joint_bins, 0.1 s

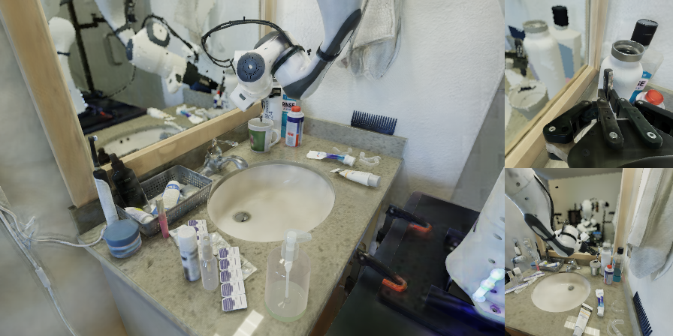R joints -3 33 -7 -104 -96 140 -53, 726 -232 199, 47 -75 -46, -84 -53 2, 13. Camera 110 572 500, 55 -67 -51, -77 -64 0

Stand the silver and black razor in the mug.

128 132 128 129 125 128 132 0
